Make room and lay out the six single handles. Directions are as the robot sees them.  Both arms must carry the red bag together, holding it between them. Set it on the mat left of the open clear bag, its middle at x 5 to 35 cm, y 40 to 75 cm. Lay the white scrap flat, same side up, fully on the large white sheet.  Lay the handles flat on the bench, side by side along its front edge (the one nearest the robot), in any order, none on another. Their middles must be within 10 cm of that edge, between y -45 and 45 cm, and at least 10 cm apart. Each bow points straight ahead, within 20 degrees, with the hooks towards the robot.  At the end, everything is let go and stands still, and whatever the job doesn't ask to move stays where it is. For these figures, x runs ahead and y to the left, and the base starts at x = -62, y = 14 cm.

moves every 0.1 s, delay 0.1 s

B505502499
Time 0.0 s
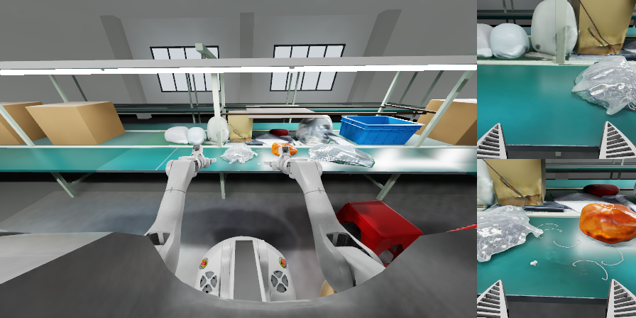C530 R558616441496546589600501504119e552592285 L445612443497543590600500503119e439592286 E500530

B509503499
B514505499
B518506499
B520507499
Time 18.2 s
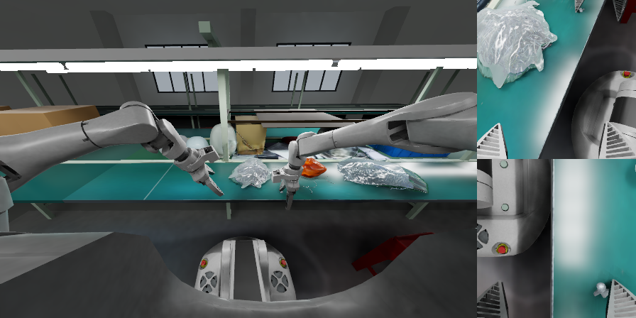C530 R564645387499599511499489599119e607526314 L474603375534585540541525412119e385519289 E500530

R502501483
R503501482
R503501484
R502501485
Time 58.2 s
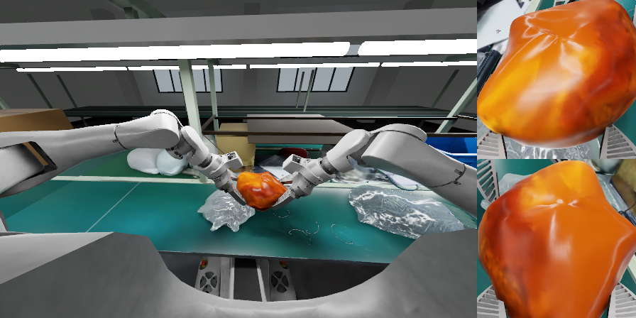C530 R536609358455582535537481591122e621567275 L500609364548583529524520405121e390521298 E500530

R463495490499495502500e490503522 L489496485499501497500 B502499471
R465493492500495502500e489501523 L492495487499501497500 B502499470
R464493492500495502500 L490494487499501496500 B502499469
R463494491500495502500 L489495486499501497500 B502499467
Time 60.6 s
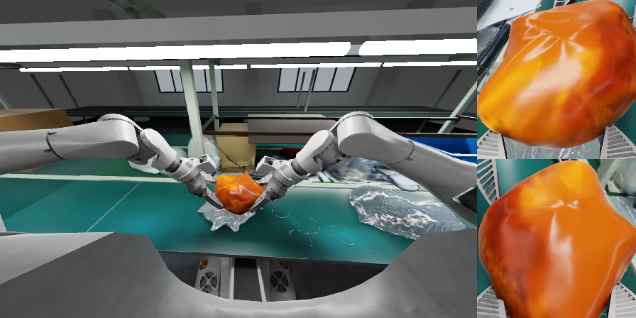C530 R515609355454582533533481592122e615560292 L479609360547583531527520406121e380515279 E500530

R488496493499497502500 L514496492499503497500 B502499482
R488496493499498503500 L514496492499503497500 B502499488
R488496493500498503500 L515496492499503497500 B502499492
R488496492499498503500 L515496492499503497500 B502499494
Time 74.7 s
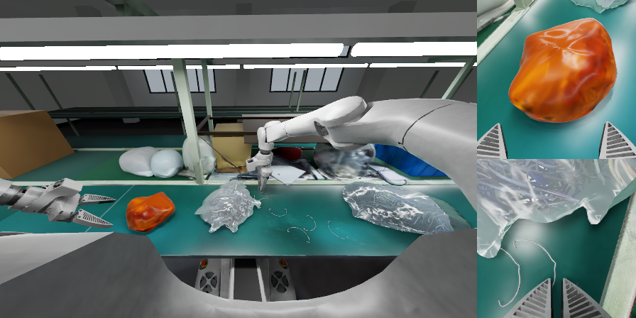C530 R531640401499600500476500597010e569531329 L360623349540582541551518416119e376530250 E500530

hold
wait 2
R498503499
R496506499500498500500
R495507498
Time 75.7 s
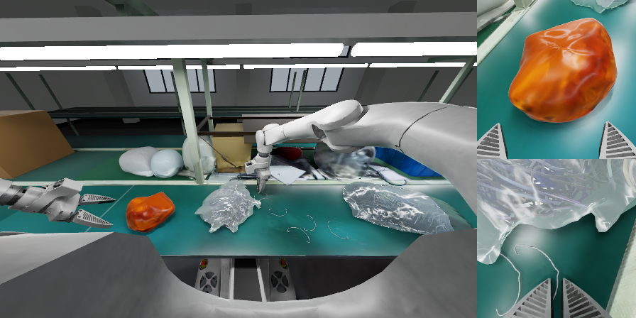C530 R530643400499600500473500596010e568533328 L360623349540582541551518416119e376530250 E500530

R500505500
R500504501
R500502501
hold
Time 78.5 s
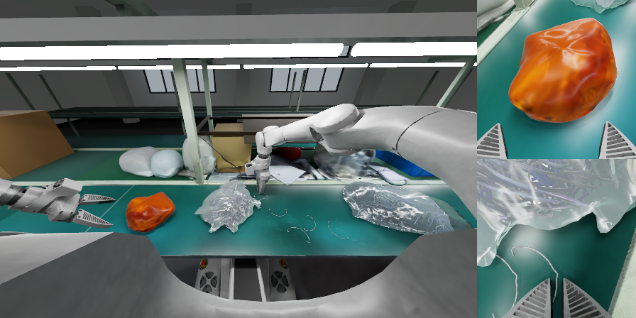C530 R529645401499600500473500596011e567534328 L360623349540582541551518416119e376530250 E500530

R500501500500500500489
R510498502
R520494504
R518486504
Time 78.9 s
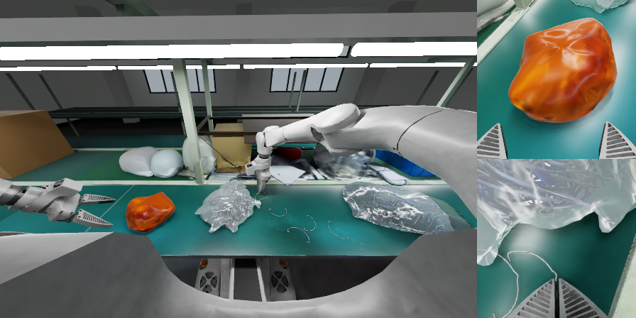C530 R533645400499600499472501596001e569533328 L360623349540582541551518416119e376530250 E500530

R506479503
R500461501
R500446501
R493443493501504500500
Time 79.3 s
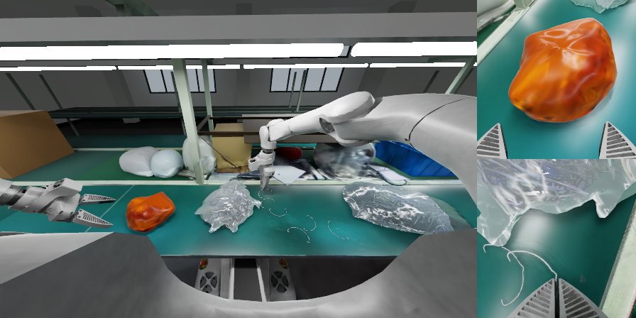C530 R534632400500600499472501596001e573524328 L360623349540582541551518416119e376530250 E500530

R486448483501506500500
R481466476501507500500
R480482474501507500500
R480491470500507500500
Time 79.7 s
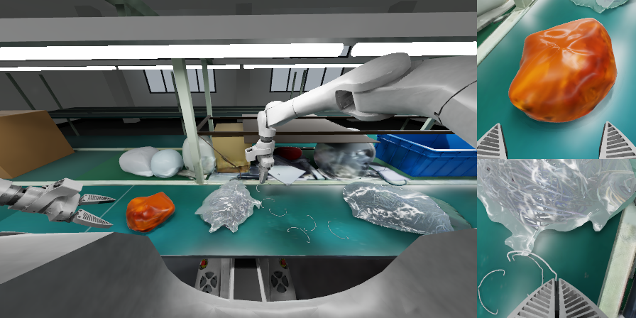C530 R528620391500600499480501598001e576512328 L360623349540582541551518416119e376530250 E500530

R487493482500504500500
R488495482500504500500
R482496475501506501500
R479496469500507500500
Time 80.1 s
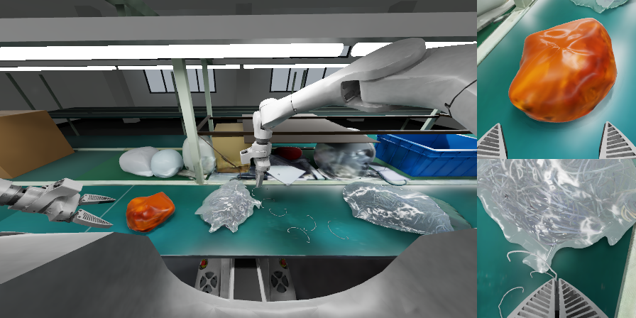C530 R521619382499600500487500599001e577508327 L360623349540582541551518416119e376530250 E500530

R489497481500505499500
R489498481500505500500
R483497474500506500500
R481498468500506500500
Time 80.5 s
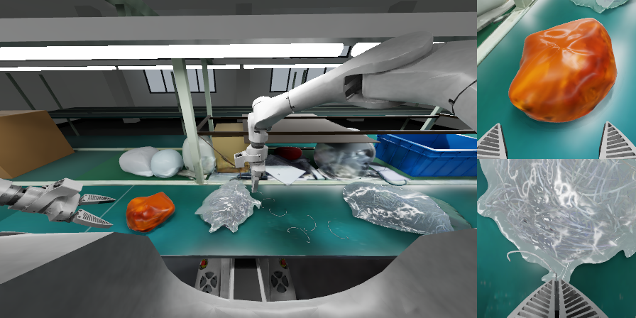C530 R515618373499600500495500600001e576507327 L360623349540582541551518416119e376530250 E500530

R489499479500504500500
R490500478499504499500
R484499473499506500500
R481500466499507500500
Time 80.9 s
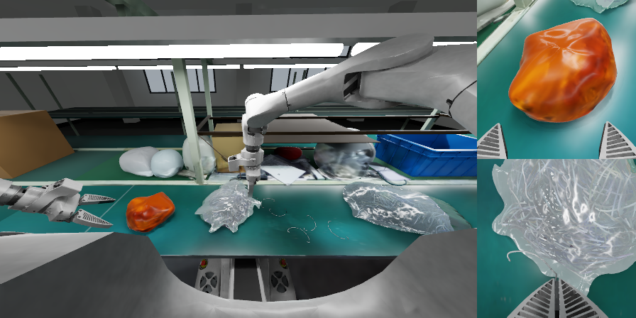C530 R508618364499600501502499600001e573507328 L360623349540582541551518416119e376530250 E500530

R491502478499504499500e490494501
R491502477499504499500e488490500
R481496478501505500500
R479496471500506499500
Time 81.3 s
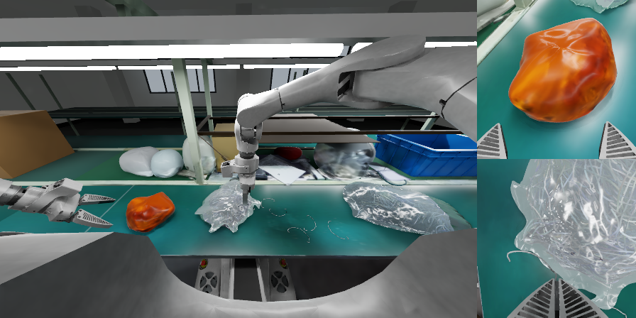C530 R502618354499600501510500600001e569508328 L360623349540582541551518416119e376530250 E500530

R490500479499503499500
R490502480500503499500e489487499
R485503473500506500500e485479497
R478500473501506500500
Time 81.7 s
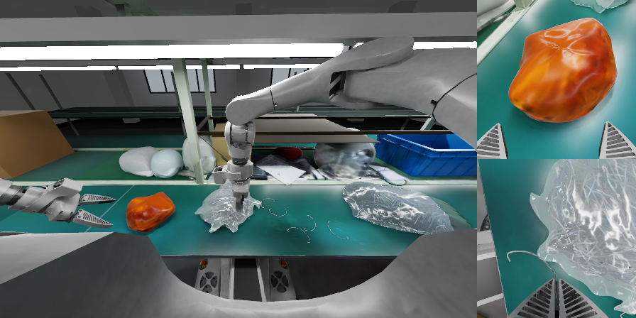C530 R497620343500600499517501598001e564507328 L360623349540582541551518416119e376530250 E500530

R486498485
R491511490501501500500
R491524488500503500500e488499499
R489530482499503500500e486503500
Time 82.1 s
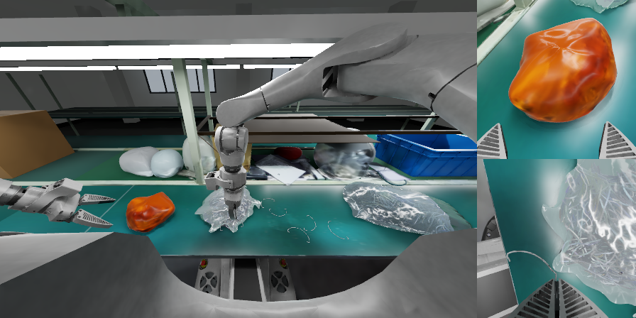C530 R493625336500600499522501597001e560505328 L360623349540582541551518416119e376530250 E500530

R491527491
R496525495
R499523497
R499518498
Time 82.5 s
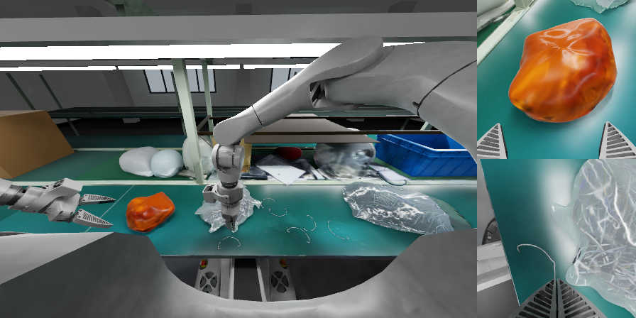C530 R491635334500600500523500597000e556508328 L360623349540582541551518416119e376530250 E500530

R499515499
R499512499
R499509499
R499507500
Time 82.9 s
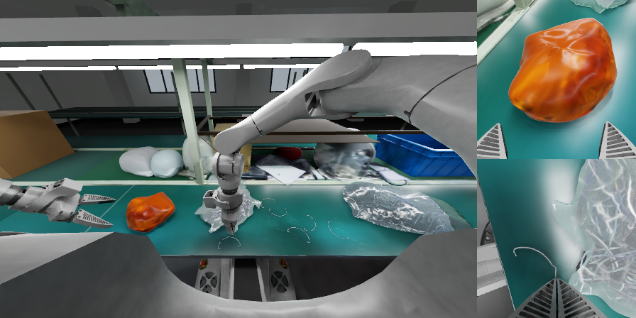C530 R491640334500600500523500597000e556512329 L360623349540582541551518416119e376530250 E500530

R500507500
R500507500
R500507500
R500506500
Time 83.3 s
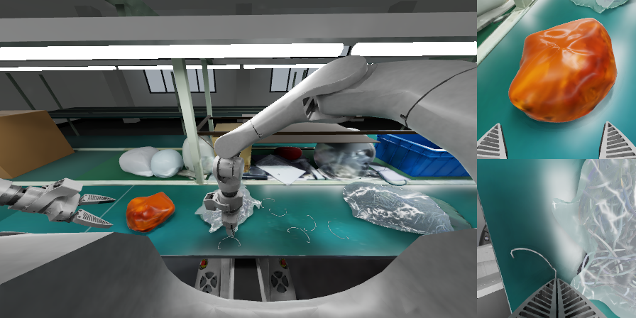C530 R491642334500600500523500597000e555514329 L360623349540582541551518416119e376530250 E500530

R500503499
hold
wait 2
R500500500500501500514
R500500500500501500511
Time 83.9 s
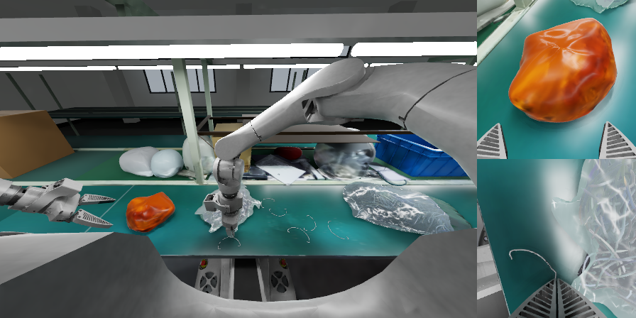C530 R491643334500600500523500597001e555515329 L360623349540582541551518416119e376530250 E500530

R500500499500500500509
hold
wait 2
R500489500
R500478500
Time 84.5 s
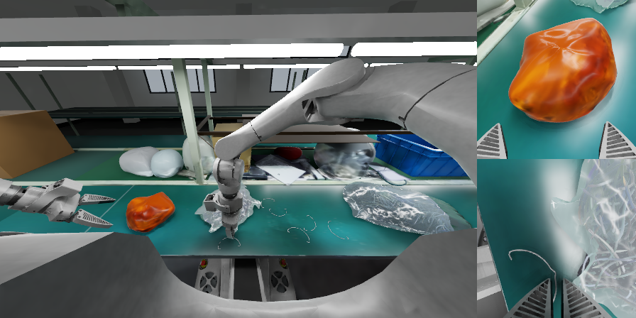C530 R491643334500600500524500597010e555513329 L360623349540582541551518416119e376530250 E500530

R500470502
R501468503
R510464513500496500500
R518461523500493500500
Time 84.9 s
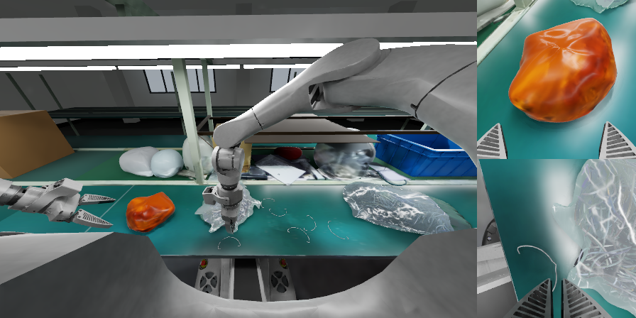C530 R491631335500600499521501598010e558507328 L360623349540582541551518416119e376530250 E500530

R524474530501493500500
R525488530500493500500
R524495526499493500500
R523497525499493500500e515490497
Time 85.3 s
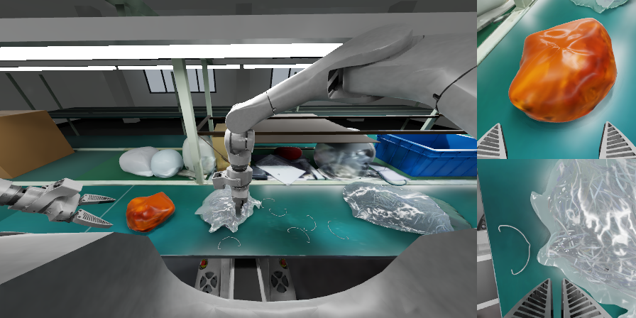C530 R500624347500600500510500600010e566503328 L360623349540582541551518416119e376530250 E500530

R524499526500492500500e514487496
R520496529501492501500
R520497528500492501500
R521498529500492500500
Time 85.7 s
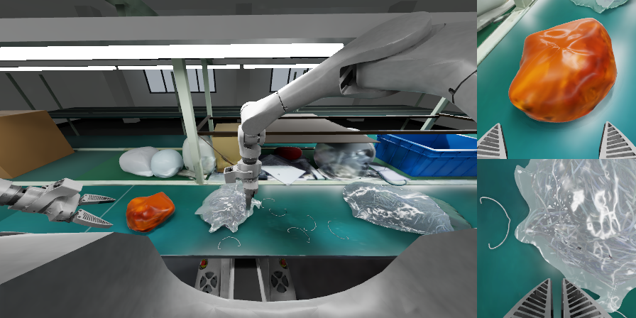C530 R511624357500600499498501600010e571501327 L360623349540582541551518416119e376530250 E500530

R520497530501493500500
R520497530501493501500
R521497530501492501500
R521497530500492501500
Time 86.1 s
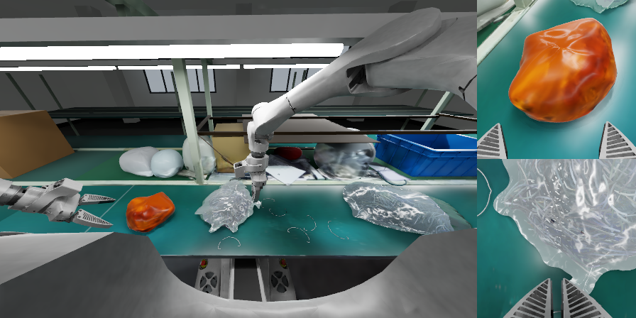C530 R520624369500600500487500599010e576500326 L360623349540582541551518416119e376530250 E500530

R521497530500492501500e512508499
R521499531501492500500e512511500
R521502526500493500500
R521510524499493501500
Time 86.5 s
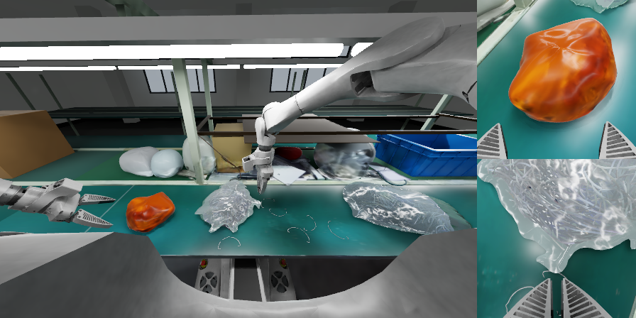C530 R528624381500600500475500597010e580503326 L360623349540582541551518416119e376530250 E500530

R519517524500494501500
R517520520500495500500
R510513510499497500500
R504514503
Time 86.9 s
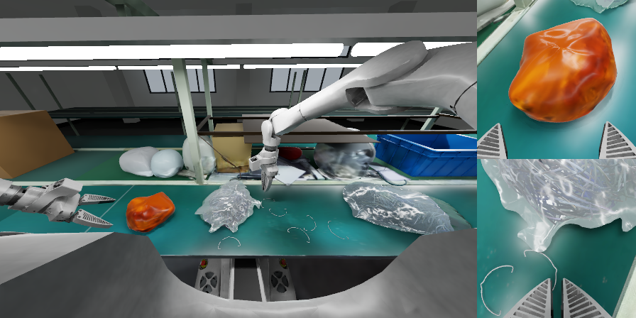C530 R534629388500600500469500595010e581509326 L360623349540582541551518416119e376530250 E500530

R502517502
R502518501
R502514501500499500500
R502512501
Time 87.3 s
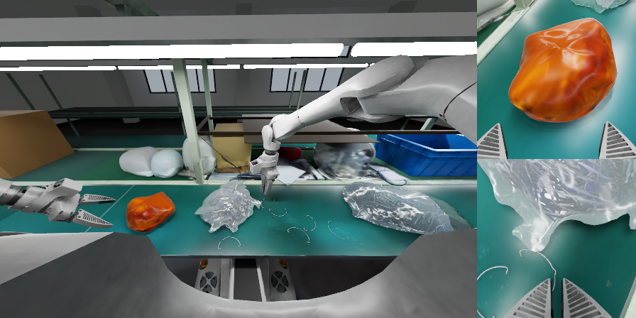C530 R535635389499600500468500595010e581513327 L360623349540582541551518416119e376530250 E500530

R502510501
R502509501
R501508502
R501508502
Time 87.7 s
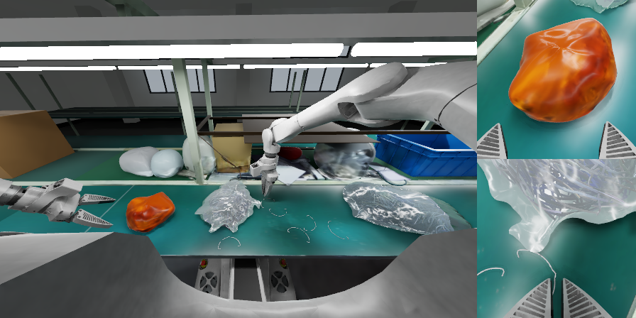C530 R535638389499600499468500595010e580516327 L360623349540582541551518416119e376530250 E500530

R501508501
R502505501
R502502501
hold
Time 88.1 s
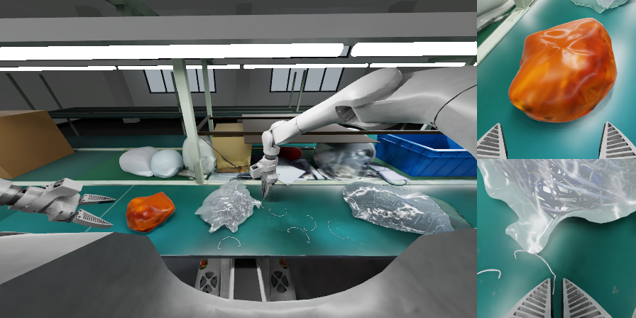C530 R535640389499600499468500595010e580517327 L360623349540582541551518416119e376530250 E500530

hold
R504504500
R506507499500501499500
R506508499500502499500
R505507499
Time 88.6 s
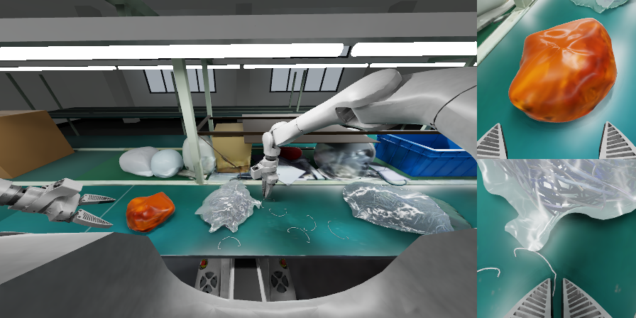C530 R536642389500600500468500595010e580518327 L360623349540582541551518416119e376530250 E500530

R505505499500502500500
R503505499
R502506499
R501505499
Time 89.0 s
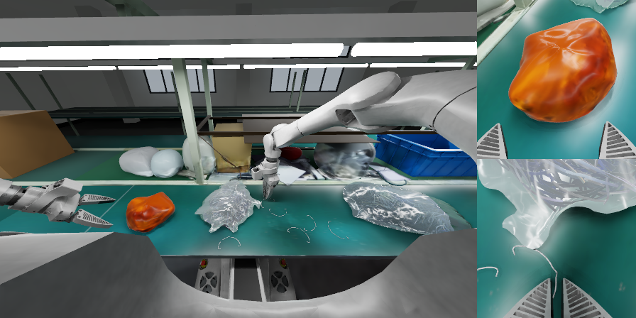C530 R537644389500600500469500595010e581519327 L360623349540582541551518416119e376530250 E500530

R501504500
R501503500
R501502500
hold
